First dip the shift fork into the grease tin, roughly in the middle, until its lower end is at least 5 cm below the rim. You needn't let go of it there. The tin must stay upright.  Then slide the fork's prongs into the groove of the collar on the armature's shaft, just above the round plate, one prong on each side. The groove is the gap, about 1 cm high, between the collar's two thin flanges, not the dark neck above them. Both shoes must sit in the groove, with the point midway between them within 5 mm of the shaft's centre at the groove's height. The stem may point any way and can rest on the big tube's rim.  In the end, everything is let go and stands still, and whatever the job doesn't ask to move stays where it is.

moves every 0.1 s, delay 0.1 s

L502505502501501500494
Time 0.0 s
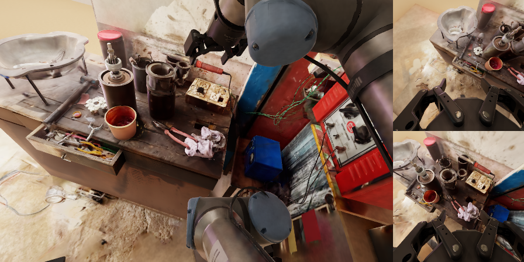C550 R514566366486588545596502528087 L374564326487588545597501526088

L504511504502501500494
L506515505502502500494
L506515505502501500500
L505514505502502500500
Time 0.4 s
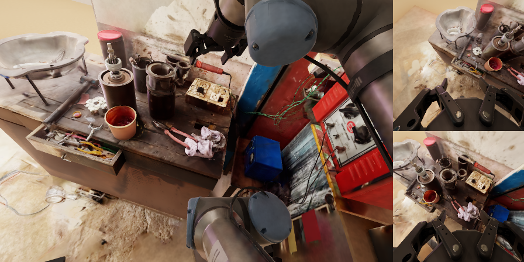C550 R514566366486588545596502528087 L376568327488587547597500524082

L505515506
L505515506502502501500
L505512504
L504512504502501500493
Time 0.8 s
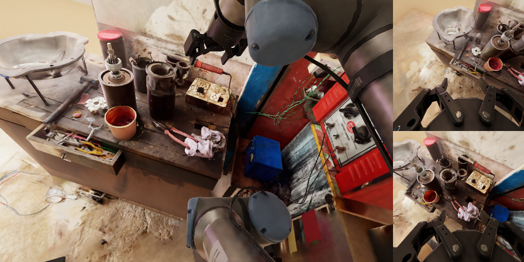C550 R514566366486588545596502528087 L378573329488586550597500522082

L504512504502501500493
L505515506503502500494
L506515505503502501500
L506515505
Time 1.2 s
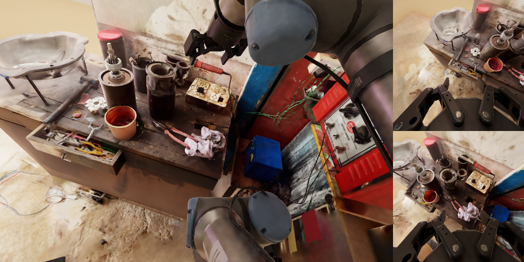C550 R514566366486588545596502528087 L379578331489584552598500521075

L506515505502501500500
L505515506502502500500
L504513505
L505512504502502500494
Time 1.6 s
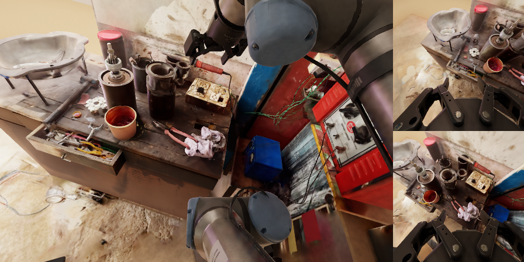C550 R514566366486588545596502528087 L381583332490583554598499519075

L505513504502501500494
L505515505502501500494
L505515506502501500500
L505515506502502500500
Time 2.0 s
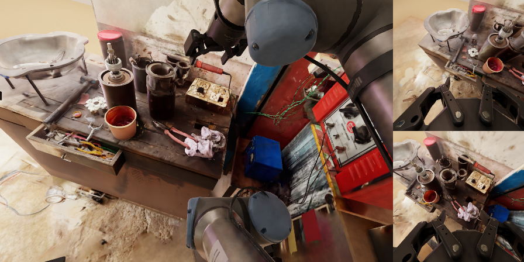C550 R514566366486588545596502528087 L383588334491582557598499517069

L506516505502502500500
L506515505502502501500
L505513504
L504512505502501500494
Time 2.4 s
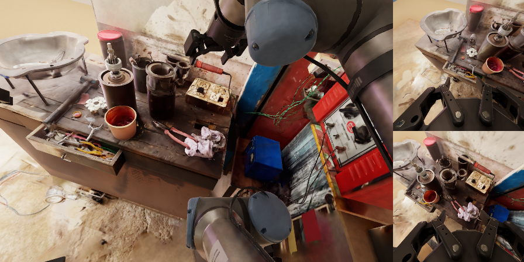C550 R514566366486588545596502528087 L385592336492580559599499515069

L504513505502501500494
L506516506502502500494
L506516505502502501500
L506516505502502500500
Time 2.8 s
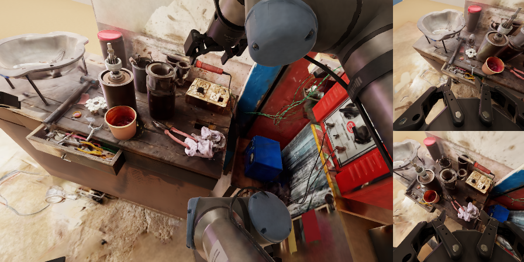C550 R514566366486588545596502528087 L386598338493579561599499513063

L505515505
L505515506502501500500
L504512505
L505513504502502500494
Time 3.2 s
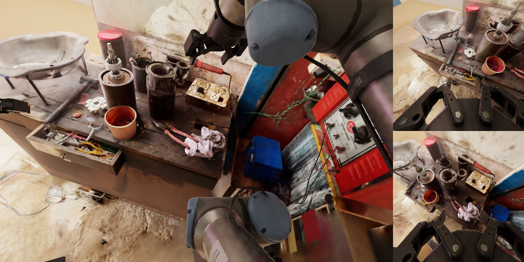C550 R514566366486588545596502528087 L388603340494577564599498512063

L505513504502502500494
L506516505502502500494
L505515506502501501500
L505516506502501501500
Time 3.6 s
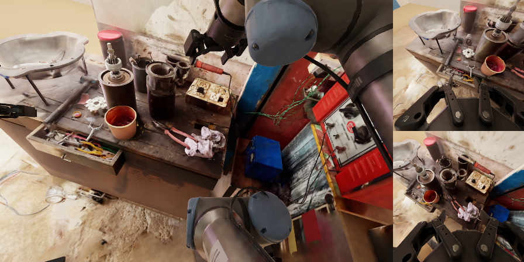C550 R514566366486588545596502528087 L390608341495575566599498510057

L506516505502502501500
L506516505502502500500
L504513504
L504513504502501500494
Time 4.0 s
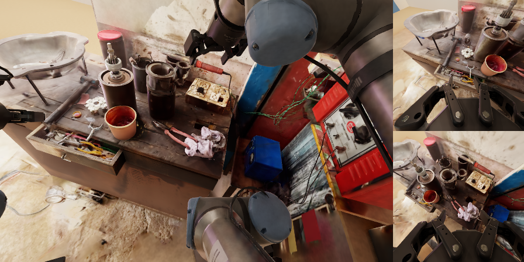C550 R514566366486588545596502528087 L392613343496573568600498508057

L505513504502501500494
L506515505502502500494
L506515505502502500500
L505516505
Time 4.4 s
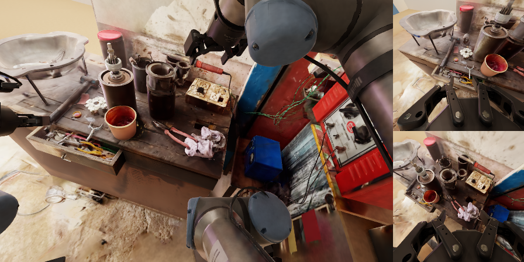C550 R514566366486588545596502528087 L394617345497572570600498506051

L505516505502502501500
L505516506502502501500
L505513504
L505513504502501500494
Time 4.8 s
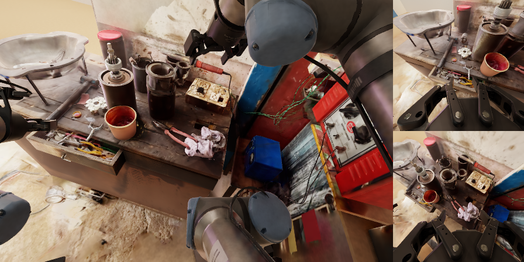C550 R514566366486588545596502528087 L396623347498570572600499504051

L505512504502501500494
L505516505502501500494
L505515505502502500500
L505516505
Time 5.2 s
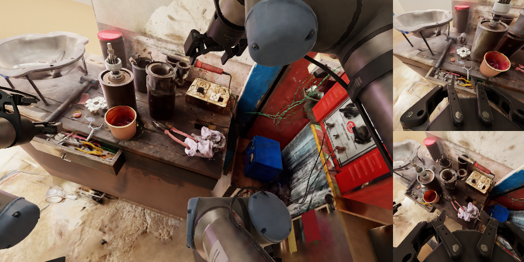C550 R514566366486588545596502528087 L397628348499568574600498502045

L506515505502502500500
L505516505502501501500
L504513504
L504513504502501501493
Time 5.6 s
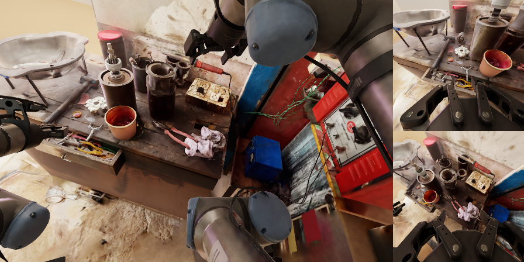C550 R514566366486588545596502528087 L399633350500566575600499501045

L505512504502502500493
L506516505502502500494
L506515505502502500500
L505516505
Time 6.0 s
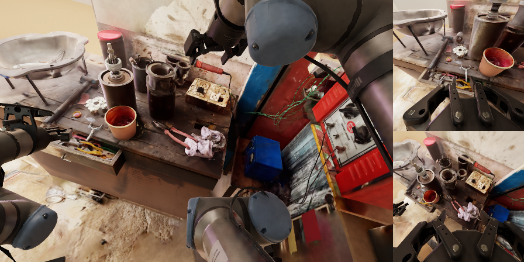C550 R514566366486588545596502528087 L401637352502564577600499499038

L505515505502502500500
L505515505
L504513504502502500500
L504511503502501501494
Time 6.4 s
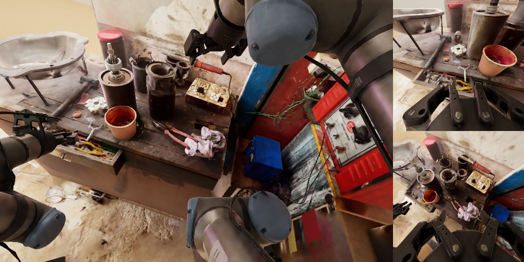C550 R514566366486588545596502528087 L403643354504562578600499497038

L504510504502501501494
L504510503501501501494
L503510503
L503509503501501500500
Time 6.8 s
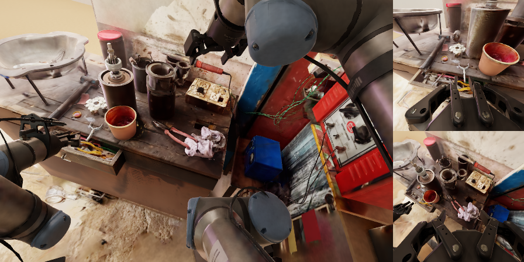C550 R514566366486588545596502528087 L404646355504561580600500495032

L503508503
L502507503
L502506502501501500500
L502505502
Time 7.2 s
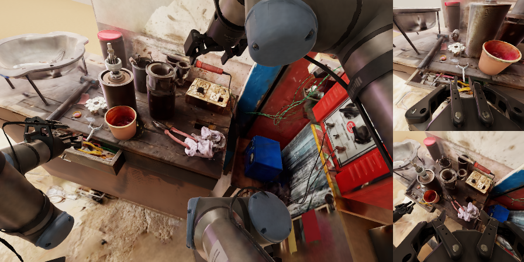C550 R514566366486588545596502528087 L405648356505560580600500495032

L502505502
L502504502
L502504502501500500500
L502503501
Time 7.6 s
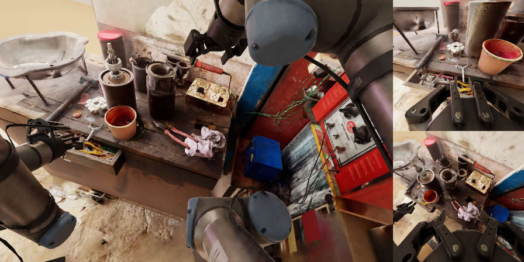C550 R514566366486588545596502528087 L406650356505559581600500494032

L501504501
L501503501
L501503502501501500500
L501502502
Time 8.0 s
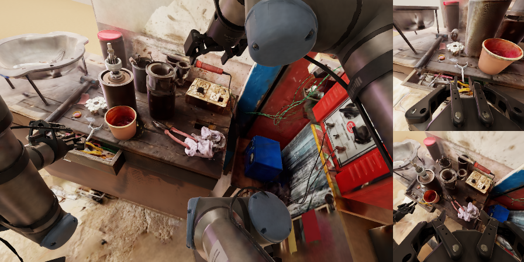C550 R514566366486588545596502528087 L406651357505558581600500494032

L501503501
L501503501
L501503501
L501503501
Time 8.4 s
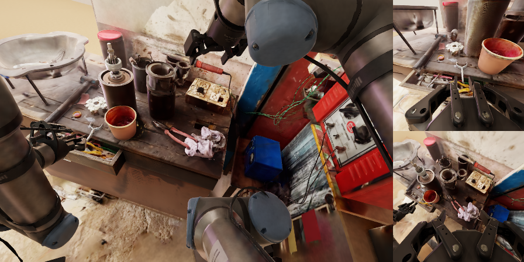C550 R514566366486588545596502528087 L406652357506558581600500493032

L501503501
L501503501
L501502502
L501502501
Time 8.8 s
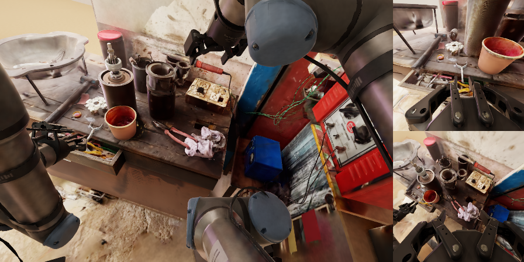C550 R514566366486588545596502528087 L407653357506558581600500493032

hold
hold
hold
hold
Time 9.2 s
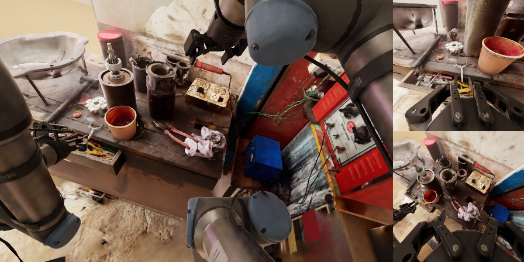C550 R514566366486588545596502528087 L407653358506558581600500493032

L500505503
L501510507
L502514510
L502514510
L501510507
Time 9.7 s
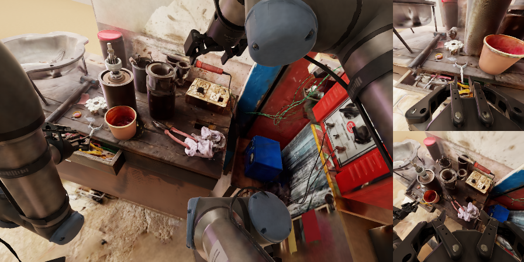C550 R514566366486588545596502528087 L408657360506558581600500493032

L500510507
L500511507
L501514509
L501512508
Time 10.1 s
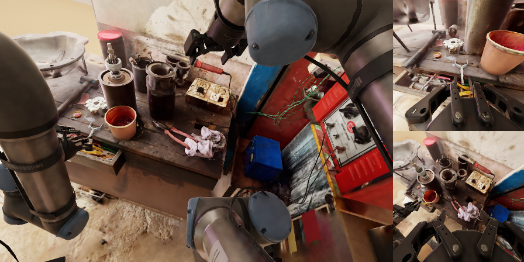C550 R514566366486588545596502528087 L408661363506558581600500493032

L500509507
L499506504
L500504502
L500502501501500500487
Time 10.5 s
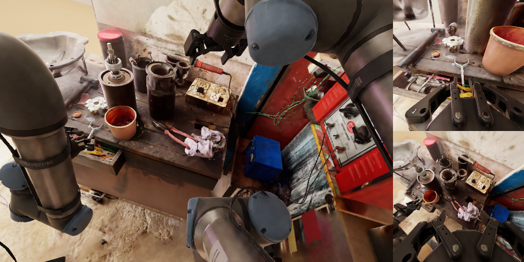C550 R514566366486588545596502528087 L408664365506558581600500493032

L500500500501500500487
L500500500501500500487
hold
hold
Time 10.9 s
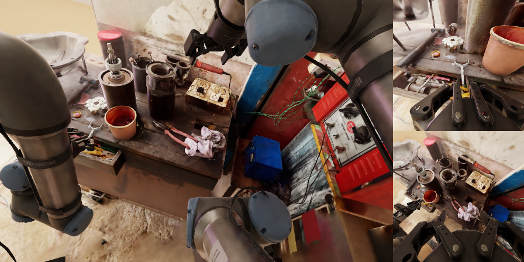C550 R514566366486588545596502528087 L408664365506557582600500493019

hold
hold
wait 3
L500500500500500500481
L500500500500500500481
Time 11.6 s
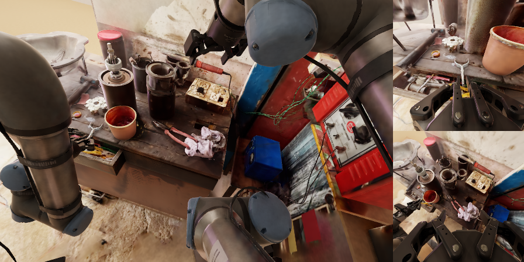C550 R514566366486588545596502528087 L408664365506557582600500493018

L500500500500500500482
L500500500500500500494
L500500500500500500494
L500500500500500500494
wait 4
L500494500499500500494
L500488500
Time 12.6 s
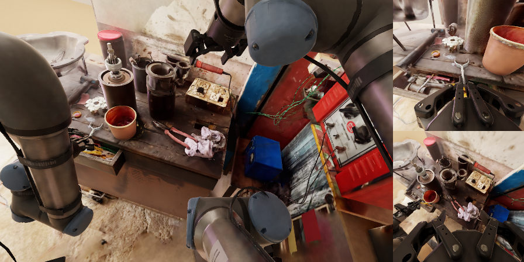C550 R514566366486588545596502528087 L408664365506557582600500493006

L500484500499501501494
L499484500497502501494
L498484500495503501494
L498482500494503501494
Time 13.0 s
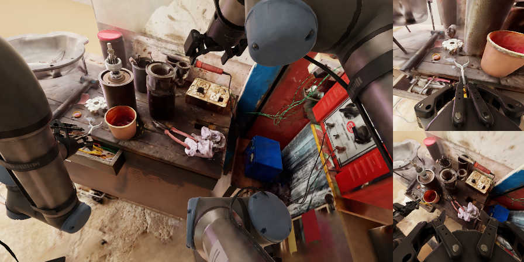C550 R514566366486588545596502528087 L408658365507560579600500491006

L498483500494503501494
L499482501494503501494
L499483501495503501494
L499483501495503501494
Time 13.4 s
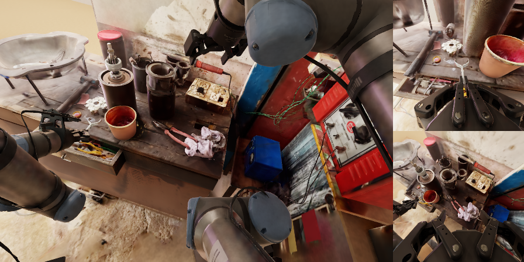C550 R514566366486588545596502528087 L408652365509566574599501487006

L499484501495503501494
L498482502494503501494
L499482502494503501494
L498482502494503501494
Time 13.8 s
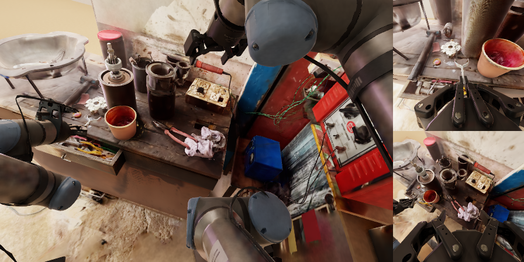C550 R514566366486588545596502528087 L407647366511572569599502483006

L499483501494503501494
L499489500496502501494
L500488501496502501494
L499487501496503501494
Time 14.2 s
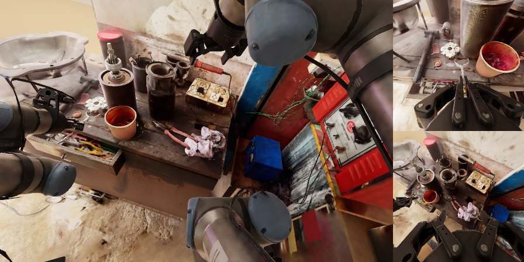C550 R514566366486588545596502528087 L407643366512576564598502480006

L499482502495503501494
L499483502494503501494
L499483502494503501494
L499482502494504501494
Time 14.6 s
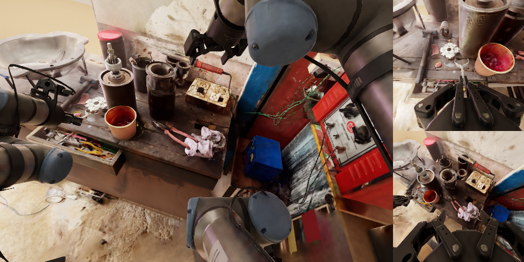C550 R514566366486588545596502528087 L407637367513581557597502476006

L500483501494504502494
L501483502493504502494
L502483503493504502494
L502482503493504502494
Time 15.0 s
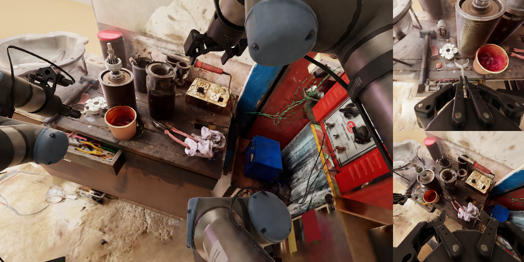C550 R514566366486588545596502528087 L407631367514586549596501470006

L502483502494504502494
L504484502493504502494
L507486503492505503494
L509486503491505503494
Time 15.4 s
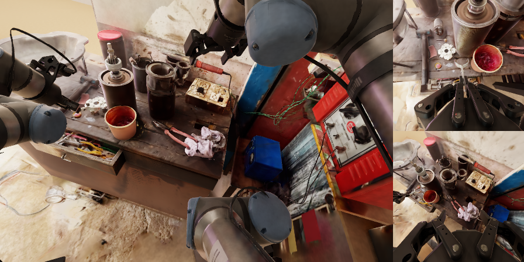C550 R514566366486588545596502528087 L408626368514590542594501466006

L509486503492505503494
L511489502492505503494
L514492503492506504494
L515495502492506505494
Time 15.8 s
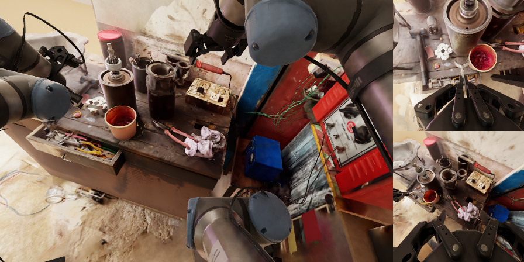C550 R514566366486588545596502528087 L413621369512595530591501459006

L515494503492506504494
L515495502493505504494
L516496503493505504494
L516498502493505504494
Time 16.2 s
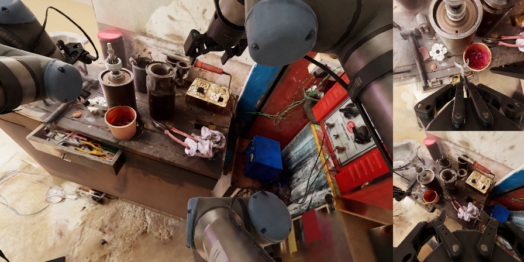C550 R514566366486588545596502528087 L417620370509597521588502453006

L516497503493505504494
L512498502494504503494
L512498502495504503494
L511499501495504503494
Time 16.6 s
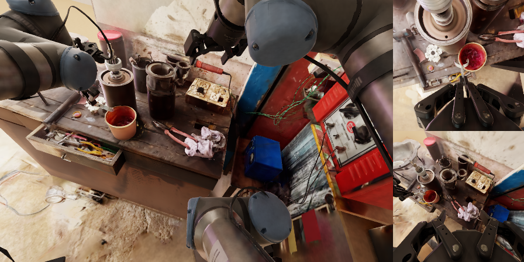C550 R514566366486588545596502528087 L423619370506599513585502448006

L513498502495504504494
L512499502495504503494
L511498502495503503494
L510499501495503502494
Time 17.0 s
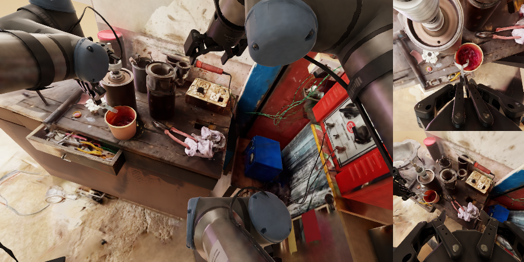C550 R514566366486588545596502528087 L427619371502600507583502444006

L507499501497502502494
L506500501497502501494
L506499501498502501494
L507499501497502502494
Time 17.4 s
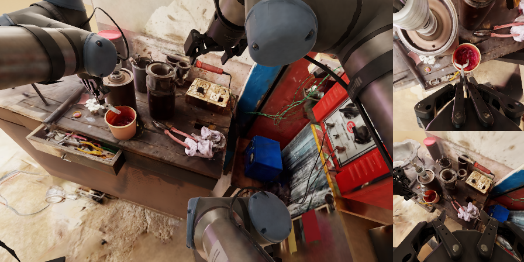C550 R514566366486588545596502528087 L430618372500600502581501441006

L506499501498502502494
L505499501497502502494
L505499501
L505500501498501501494
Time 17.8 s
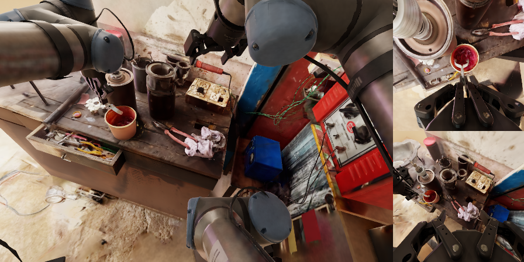C550 R514566366486588545596502528087 L432618372498600499579501439006

L504500501499501501494
L503500501498501501494
L503499500
L503500500498501500494
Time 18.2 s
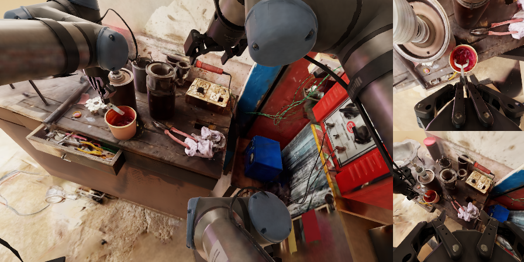C550 R514566366486588545596502528087 L433618372497600497579501438006

L503500500
L503499501499501501494
L503499500
L503499500499501501494
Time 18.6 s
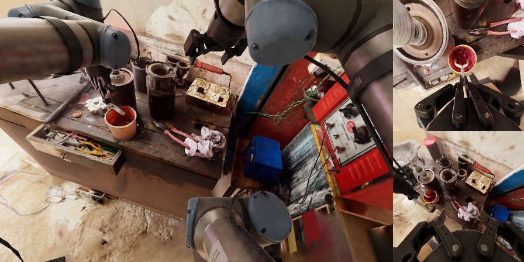C550 R514566366486588545596502528087 L434618372496600496578500437006

L502500500
L502500501498501501494
L503500500
L503500500
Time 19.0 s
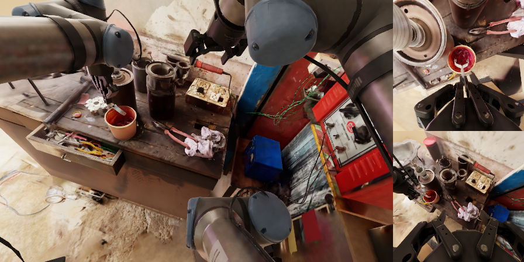C550 R514566366486588545596502528087 L435618373495600494577500436006

L503500500499501500494
hold
hold
hold
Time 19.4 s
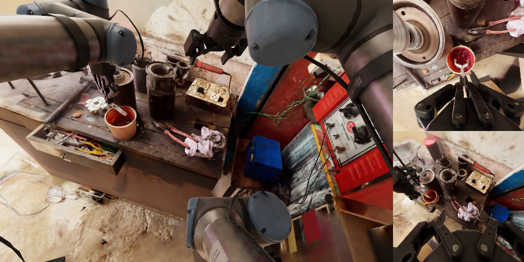C550 R514566366486588545596502528087 L436618373495600493577500436006

hold
L500506500
L500512500
L500517500
L499517500
L499516500
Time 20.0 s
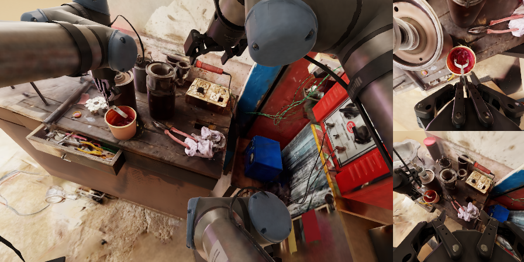C550 R514566366486588545596502528087 L436621373495600493577500436006

L499515500
L500513500
L500512500
L499511500
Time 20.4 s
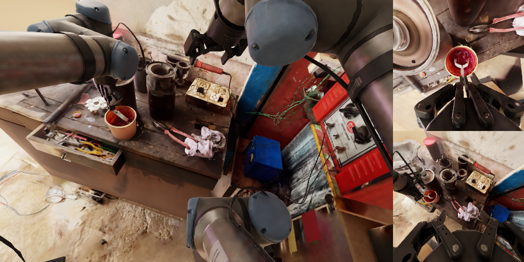C550 R514566366486588545596502528087 L436627373495600493577500436006

L499511500
L499510500
L499509500
L499507500
